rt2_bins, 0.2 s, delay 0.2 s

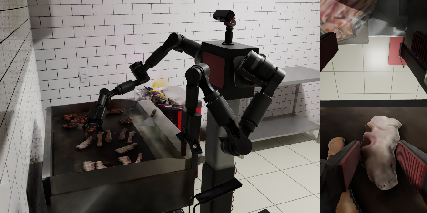R 696 -130 24, 40 79 -47, 87 -48 -5, 47. L 376 464 135, 2 -1 -100, 1 -100 1, 86. Camera 845 1408 756, -32 -88 -34, -94 35 0

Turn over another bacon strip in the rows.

0 135 126 144 160 194 96 122 128 128 128 128 128 128 0
